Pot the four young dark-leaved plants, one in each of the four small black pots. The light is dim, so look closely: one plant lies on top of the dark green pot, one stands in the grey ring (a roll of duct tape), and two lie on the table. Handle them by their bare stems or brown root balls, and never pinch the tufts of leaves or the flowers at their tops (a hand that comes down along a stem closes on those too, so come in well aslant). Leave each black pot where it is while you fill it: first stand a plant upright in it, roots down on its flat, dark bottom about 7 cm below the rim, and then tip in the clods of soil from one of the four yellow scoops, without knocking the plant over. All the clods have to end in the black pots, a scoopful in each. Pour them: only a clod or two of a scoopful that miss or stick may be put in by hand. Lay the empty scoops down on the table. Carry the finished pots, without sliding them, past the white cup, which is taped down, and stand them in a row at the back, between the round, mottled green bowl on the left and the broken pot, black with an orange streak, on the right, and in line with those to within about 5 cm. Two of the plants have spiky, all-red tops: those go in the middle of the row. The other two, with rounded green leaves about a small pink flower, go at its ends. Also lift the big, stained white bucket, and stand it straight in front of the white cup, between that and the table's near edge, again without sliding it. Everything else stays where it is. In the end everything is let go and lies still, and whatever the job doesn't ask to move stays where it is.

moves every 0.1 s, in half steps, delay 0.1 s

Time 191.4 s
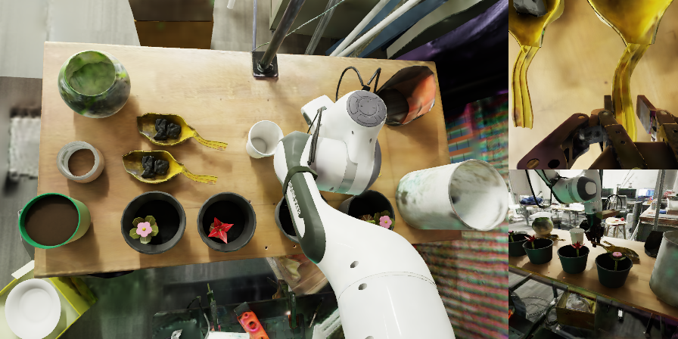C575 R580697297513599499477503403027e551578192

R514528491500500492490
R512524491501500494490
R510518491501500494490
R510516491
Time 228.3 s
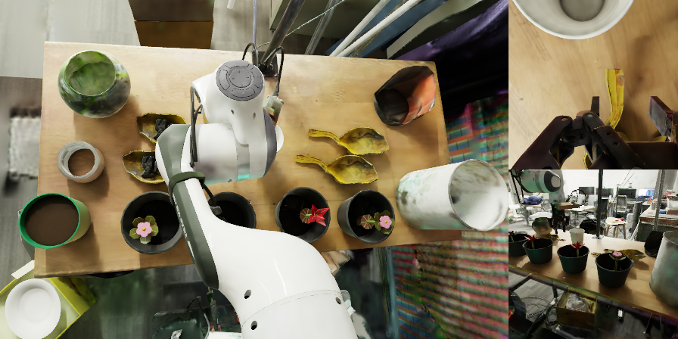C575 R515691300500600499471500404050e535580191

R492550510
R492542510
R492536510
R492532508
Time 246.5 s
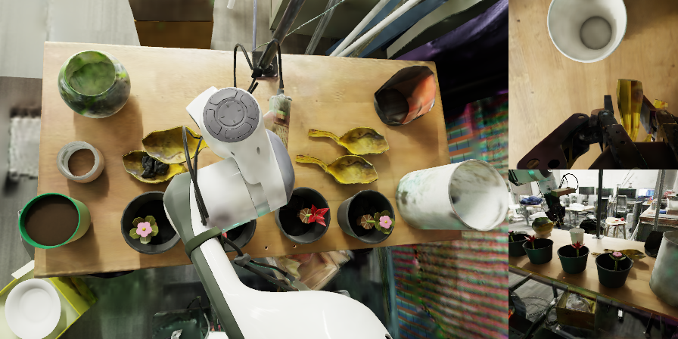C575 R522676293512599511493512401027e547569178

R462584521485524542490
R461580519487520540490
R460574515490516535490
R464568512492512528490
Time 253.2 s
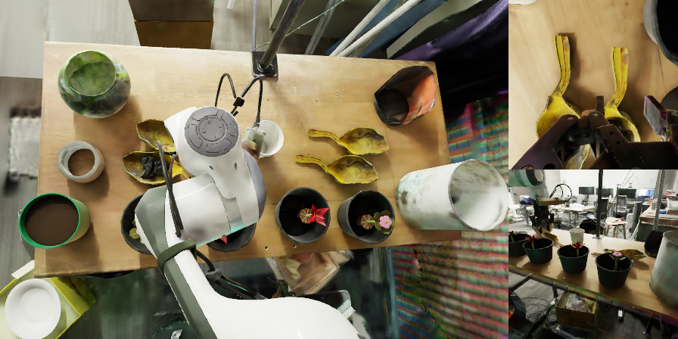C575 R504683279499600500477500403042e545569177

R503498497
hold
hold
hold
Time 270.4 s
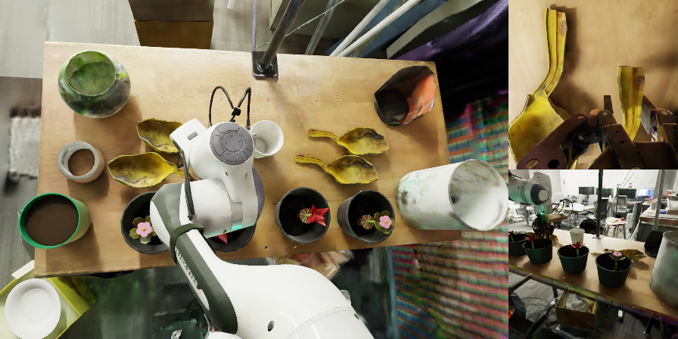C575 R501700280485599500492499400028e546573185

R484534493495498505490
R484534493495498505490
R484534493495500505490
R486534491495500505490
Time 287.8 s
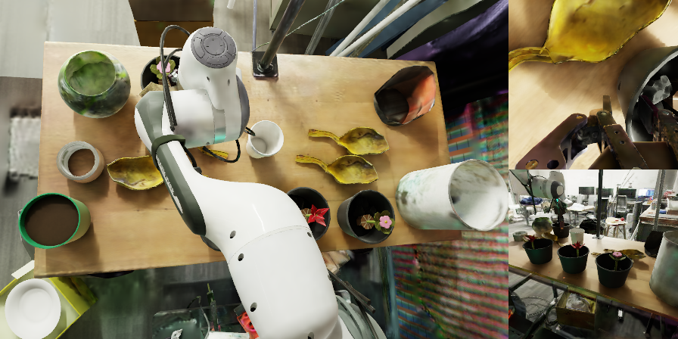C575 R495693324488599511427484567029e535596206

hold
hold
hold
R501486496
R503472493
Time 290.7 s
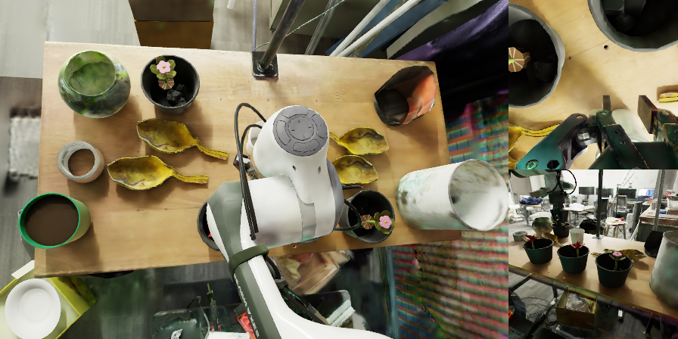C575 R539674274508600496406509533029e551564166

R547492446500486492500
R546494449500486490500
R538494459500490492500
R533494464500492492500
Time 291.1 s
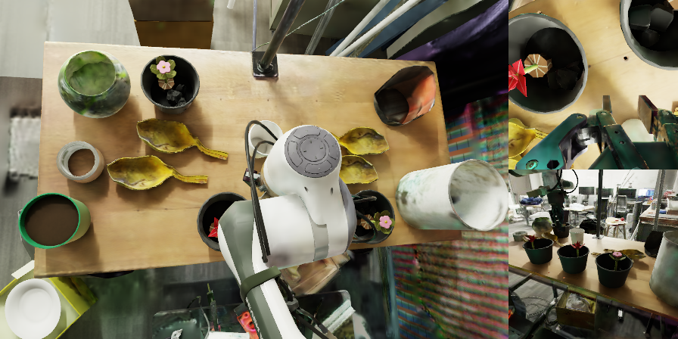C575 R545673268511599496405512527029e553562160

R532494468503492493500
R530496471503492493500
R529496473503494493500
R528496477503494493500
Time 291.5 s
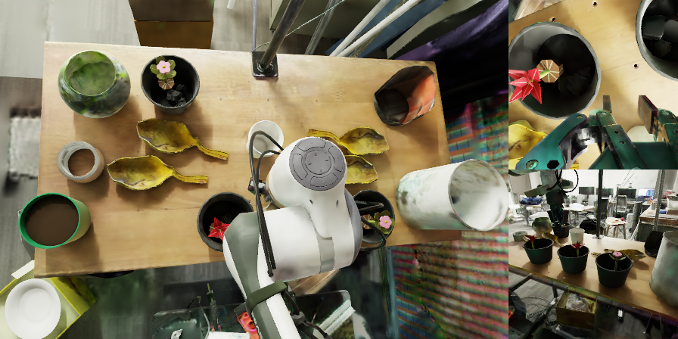C575 R547672264513599495404513525029e554561156

R526496480503494493500
R526496480501494494500
R525496482501494494500
R521496485503494495500
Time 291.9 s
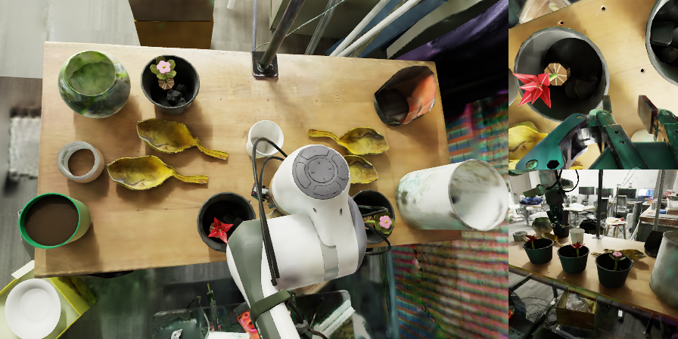C575 R550672261514599495404515523029e554561154

R518496490503496495500
R515496493503496495500
R513498495
R514498497
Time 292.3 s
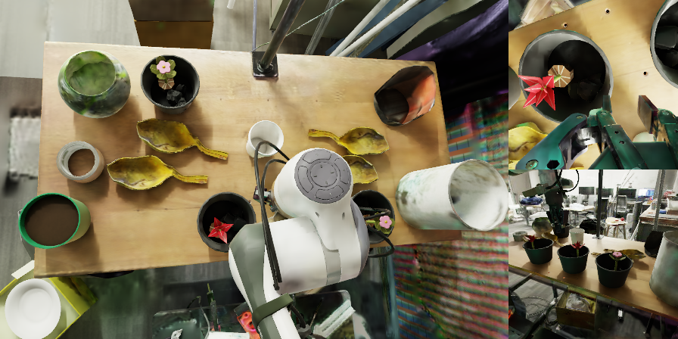C575 R550672260514599495404515522029e555561153

R514498497
R510498498
R506498499
hold
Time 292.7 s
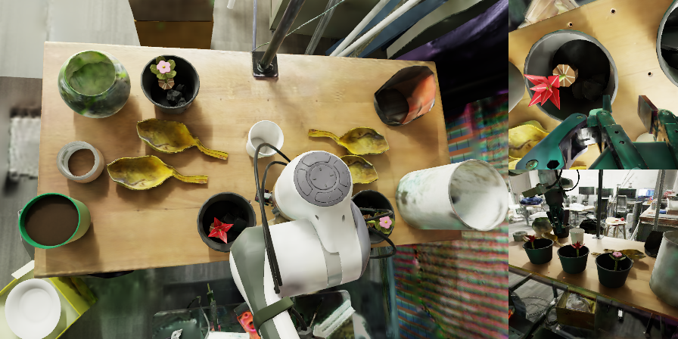C575 R552672260516599495404517521029e555561152

hold
R499502504
R499502506
R499502504
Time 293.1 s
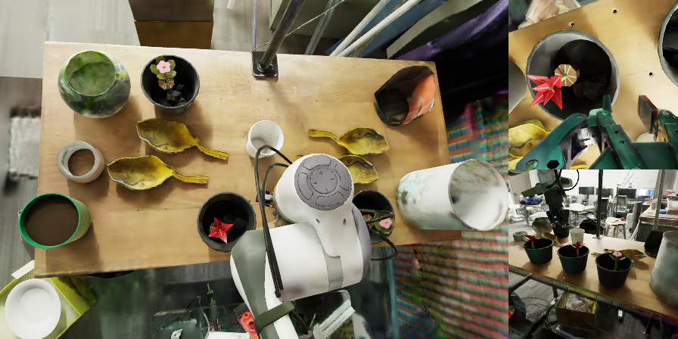C575 R552671259516599496404517520029e555560151

R499502504
hold
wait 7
R500514502
R502526500
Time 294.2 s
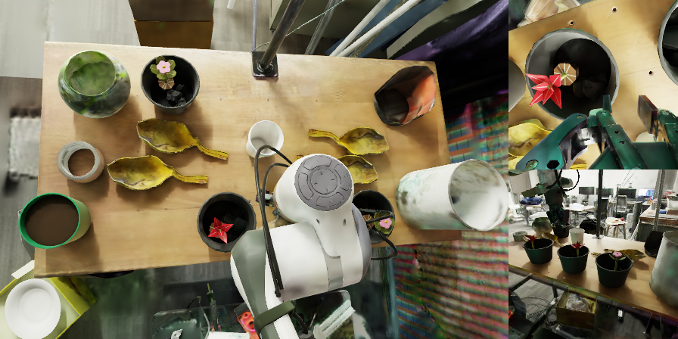C575 R552672260516599497404517520029e555561152

R506548499
R511564495
R513572495
R513568495
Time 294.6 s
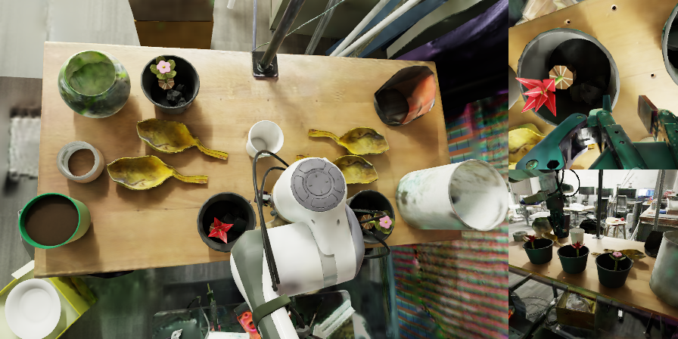C575 R553678260516599497403516520029e555561154

R509550496
R508538498
R508530498
R508526498
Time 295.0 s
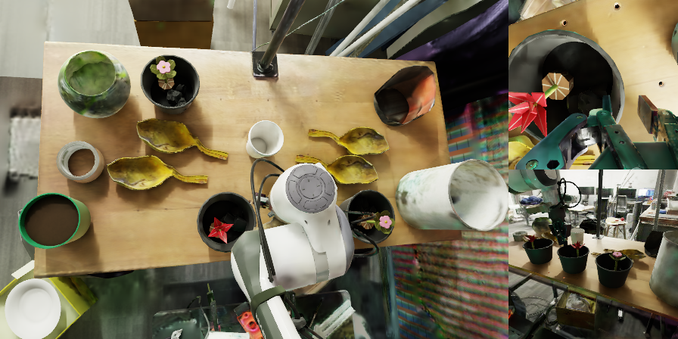C575 R554687259516599496403516520029e554562158

R508520498
R508518498
R506518499
R506518499
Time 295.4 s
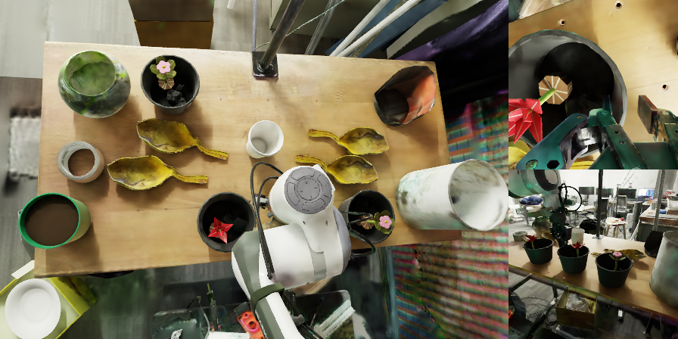C575 R554690259516599496403516520029e554562160

R506520499
R506516499
R506510499
R506504501
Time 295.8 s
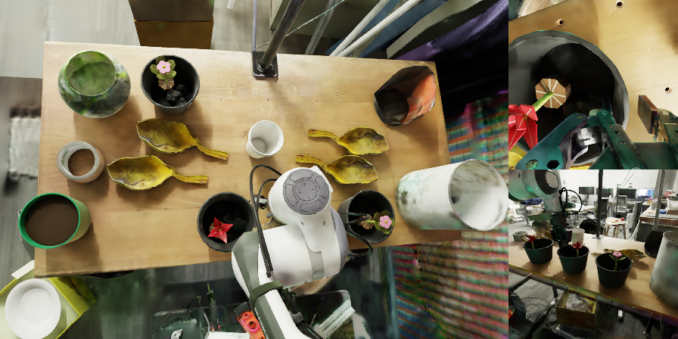C575 R555693259516599496403516520029e554562162

R506500501
R504498499
R504498499
hold
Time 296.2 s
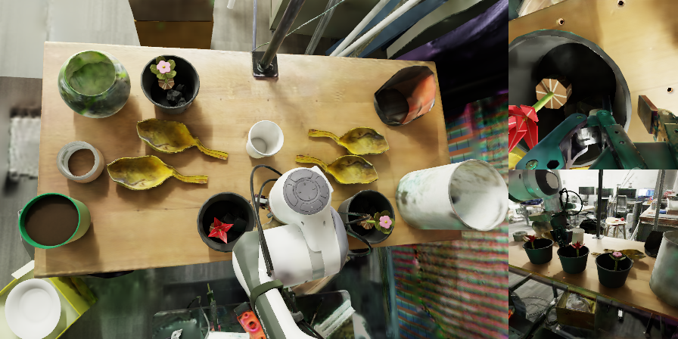C575 R555693259516599496404517521029e554563162

hold
hold
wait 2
R498500498500500500471
R498500498500500500471
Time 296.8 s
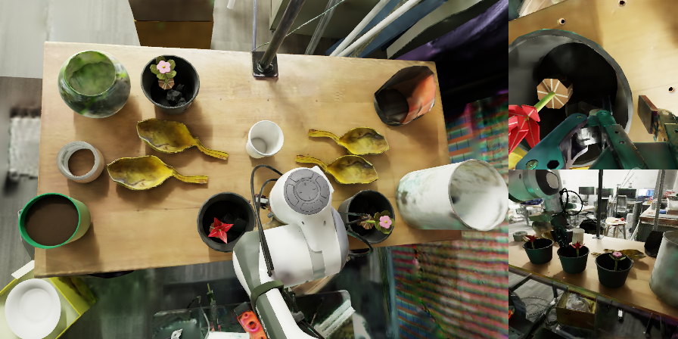C575 R555693259516599496404517521028e554563162

R500500498500500500474
R498500498500500500485
R498498500500500500494
R500498498
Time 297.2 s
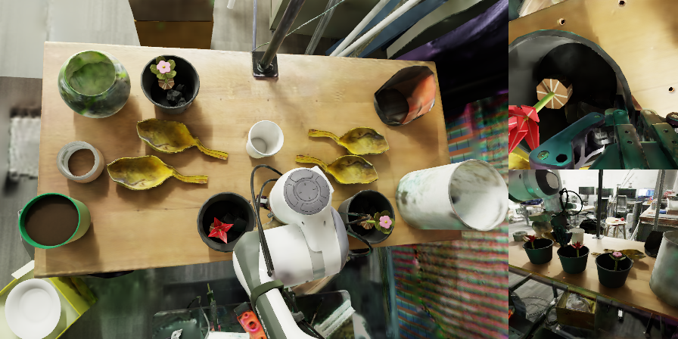C575 R555693259516599496404517521004e554562162

R500498498
R500498498
R498498498
R498498498
R500498500
R500498500
R500484500
R500468500
R498440500
R498414500
R492398512498494500497
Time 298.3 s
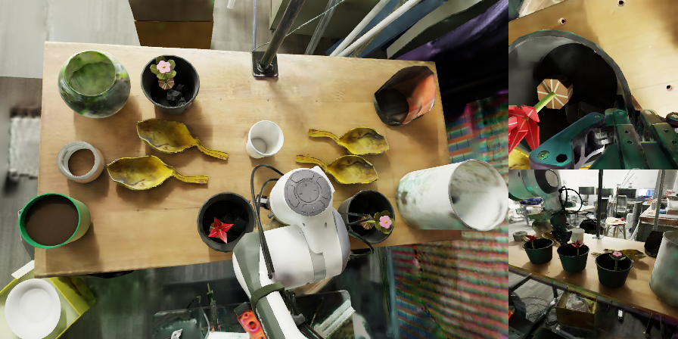C575 R555690259516599497404517521004e554562160

R487390524498490500497
R477394536498484502497
R471402544497480503497
R466408547495478503497
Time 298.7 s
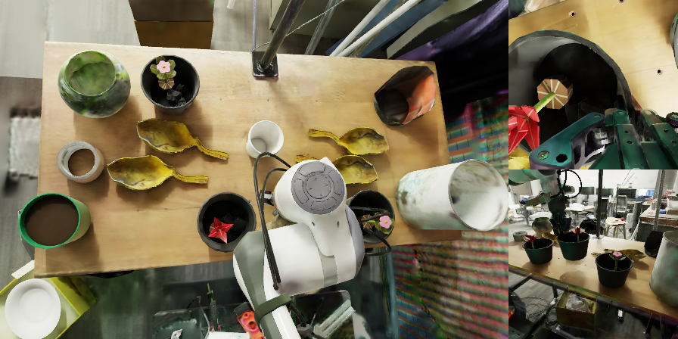C575 R554676262518598500403517517004e555561154

R462412550493476504497
R459416554493474504497
R458418559493474504496
R454428568493470504496
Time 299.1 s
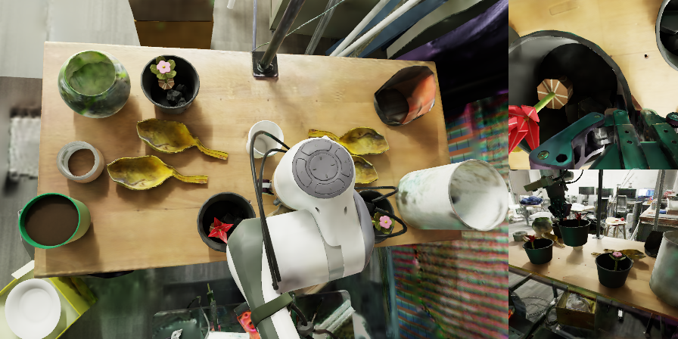C575 R550663268518598502402517507004e554561154

R451436575492468502497
R447446582492466502497
R444454587492466502497
R441464591492464502497
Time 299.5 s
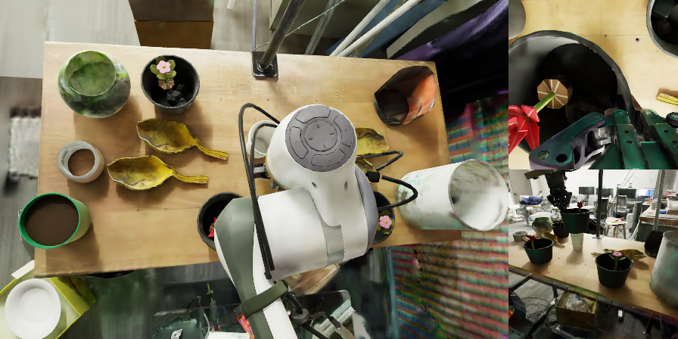C575 R544653276518598505402518492004e553562158

R441470593492462502497
R440476598492460502497
R438482598490460502497
R437488601490460502497
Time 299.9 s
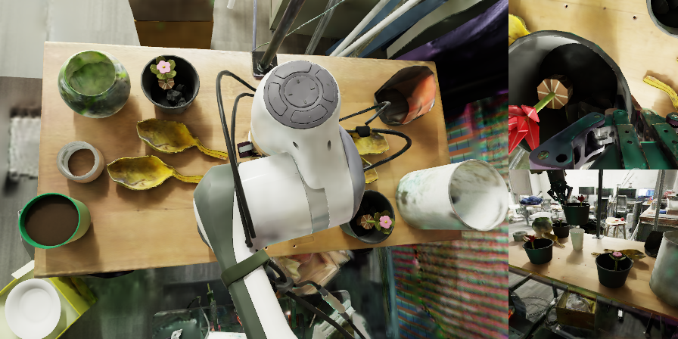C575 R537649288517598507405519475004e550564166

R435492601493458504497
R435498601493458504497
R435502601492458502497
R437508601492458502497
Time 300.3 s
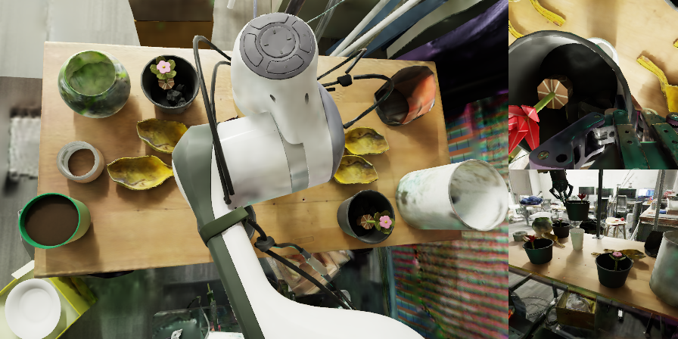C575 R530648300516598510412518457004e547569177

R435512601494458501497
R434522599494458501497
R436530597494460501497
R442546589494464501497
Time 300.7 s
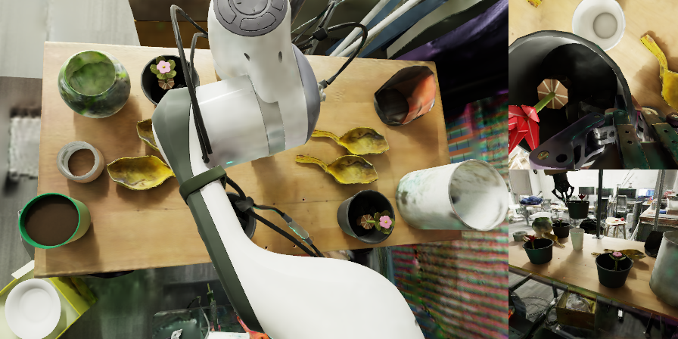C575 R522649312514598512422518441004e544575188

R447560582494468501497
R459578563494476501497
R468588546497482503497
R477590534498486502497
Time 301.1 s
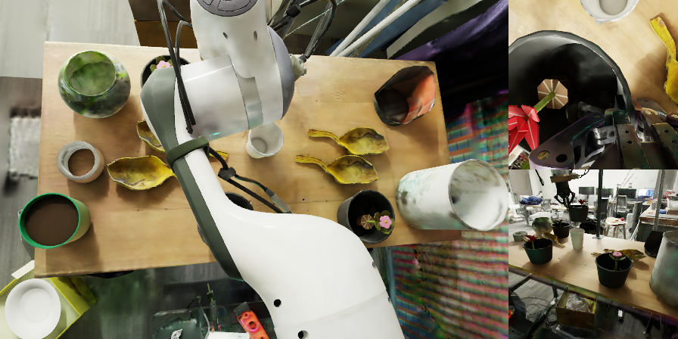C575 R517658321513599512430517431004e541584197

R481588525500490502497
R486582518500492502497
R489578513500494502497
R492572508
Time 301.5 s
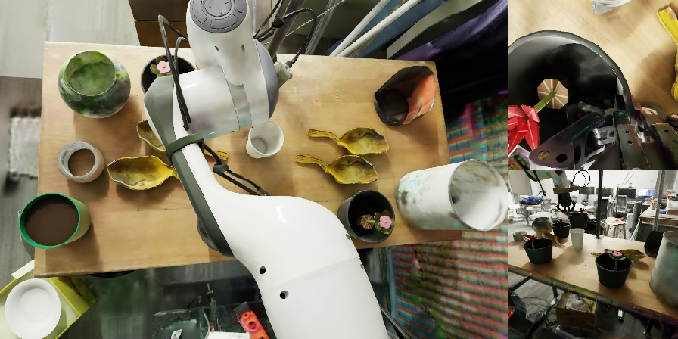C575 R515671323512599511432516429004e540588201

R494568508
R495566507
R495562507
R497546507
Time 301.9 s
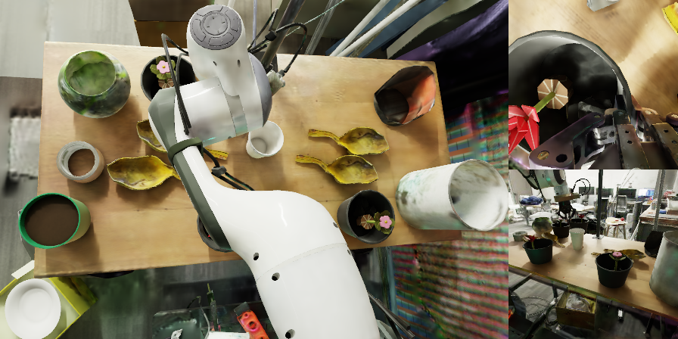C575 R515681323511599511432516428004e540590203

R497540507
R498536509
R498534509
R498528509
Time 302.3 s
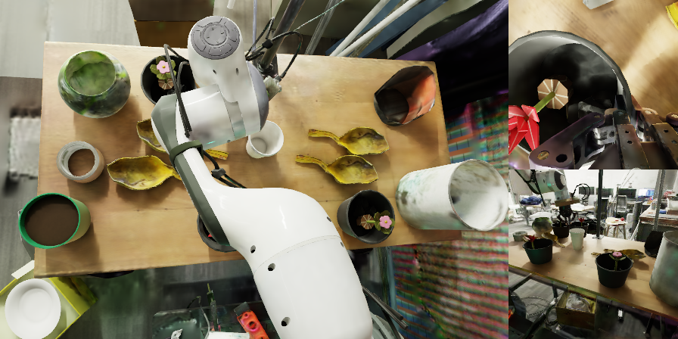C575 R514686323511599511433515428004e540591204

R498526509
R498526509
R498526509
R500528508
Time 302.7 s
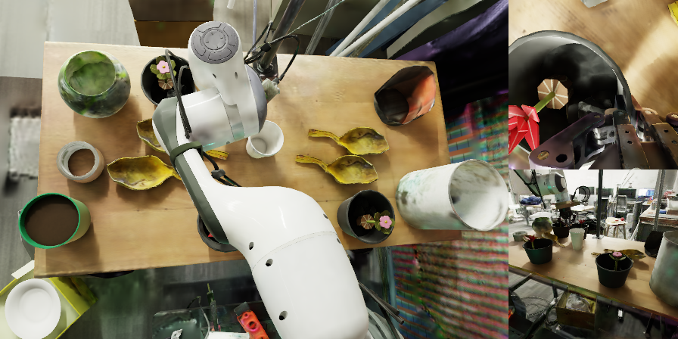C575 R514689323510599511433515427004e540592205

R500528508
R500524508
R500518508
R500512508
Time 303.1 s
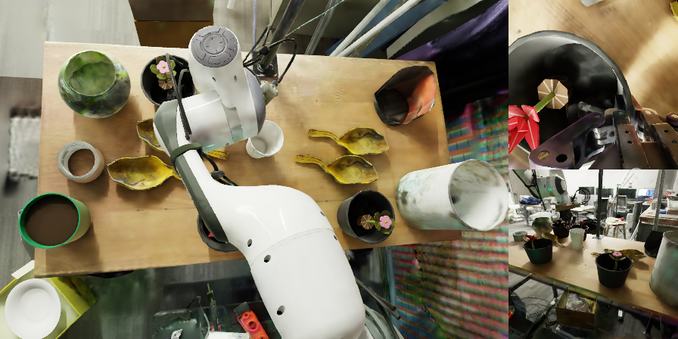C575 R514692323510599511433515427004e540593205

R500508510
R500508510
R500508508
R499506506
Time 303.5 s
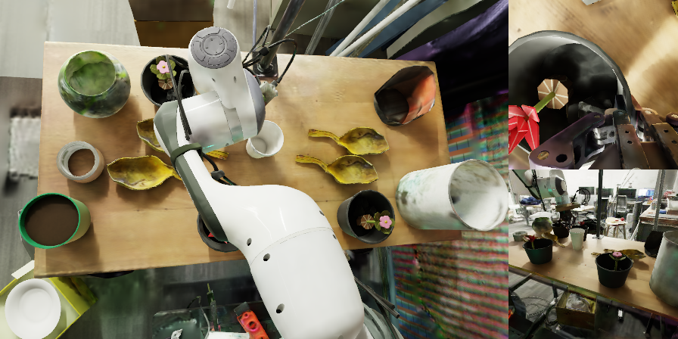C575 R514692324510599511433515427004e540593205

R499504504
R498504502
R498504502
hold
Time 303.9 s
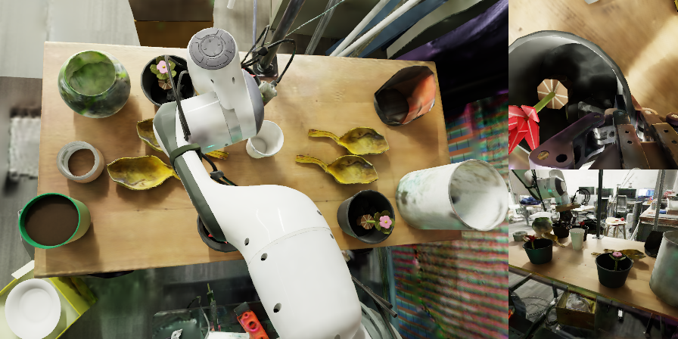C575 R514693324511599512433516427004e539594206

hold
hold
hold
hold
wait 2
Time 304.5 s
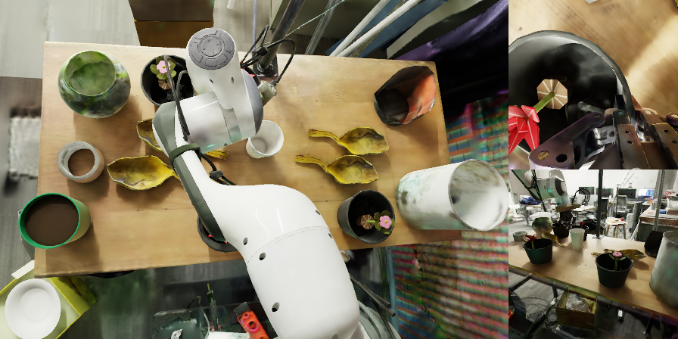C575 R514693324511599512433516427004e539594206

hold
hold
hold
R502500500498500500527
R502500500498500500527
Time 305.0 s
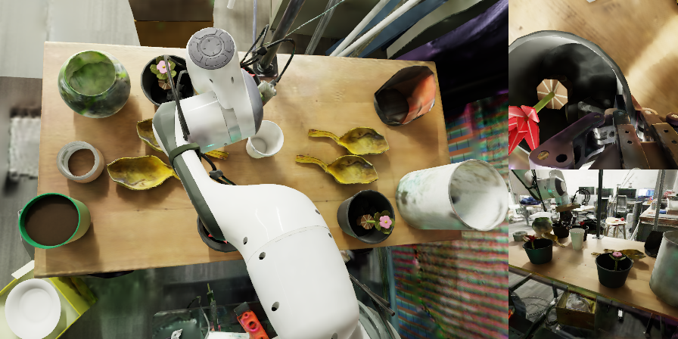C575 R514693325511599512433516427005e539594206

R502500498498500500524
R501500496498500500515
R499498496498498500505
R499496496
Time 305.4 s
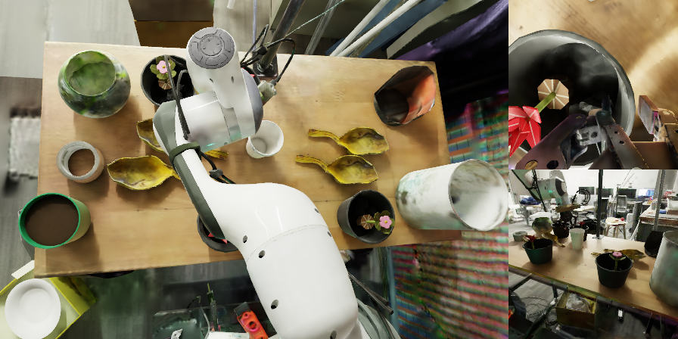C575 R514693325511599512433516428030e539595206

R499498496
R501498494
R501498494
R501498494
R499498496
R499498496
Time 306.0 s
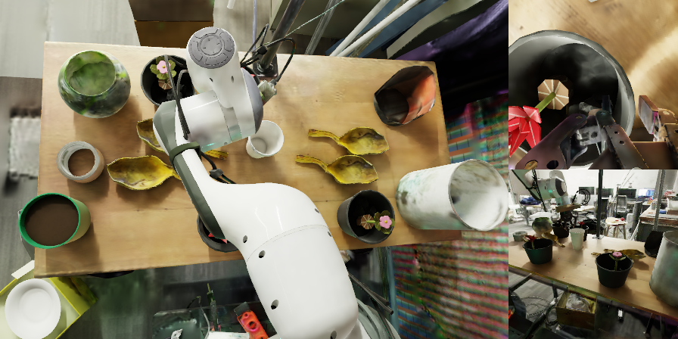C575 R514693325511599512434516427030e539595206

R497484495
R494468493
R491444490
R490422484
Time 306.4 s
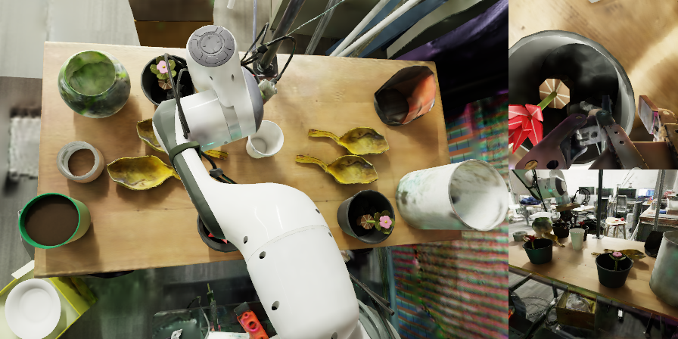C575 R514692325511599512434516427030e539594206

R498418466499504504500
R504422448497506505500
R518444426494508508500
R526464408492510510500
